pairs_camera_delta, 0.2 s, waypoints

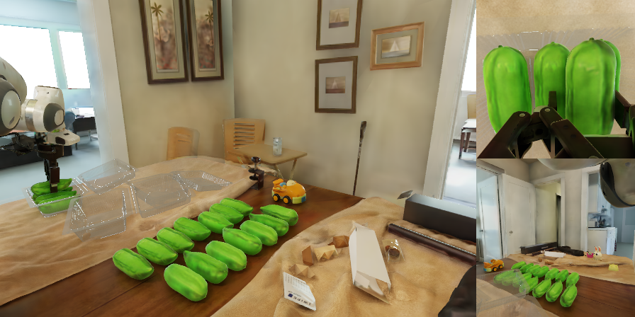R -651 100 1050, -15 95 29, -63 -31 71, 58. Camera 435, -2 -96 -27

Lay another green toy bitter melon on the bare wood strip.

position x=-3 y=-1 z=+8 rotation rx=+0.9 ry=-0.1 rz=+0.2 grip=-41
